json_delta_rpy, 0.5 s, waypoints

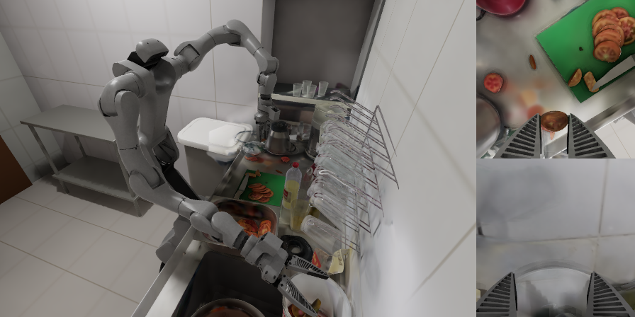R 756 -427 208, 96 -20 -21, -20 -98 0, 104. L 388 338 223, 0 0 -100, -53 -85 0, 39. Camera 656 -802 878, -28 77 -56, 94 34 0

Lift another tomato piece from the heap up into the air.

{"right": {"position": {"x": -2.3, "y": -3.5, "z": 1.7}, "grip": 0.88}, "left": {"position": {"x": -0.5, "y": 0.2, "z": -0.3}, "grip": 0.31}}
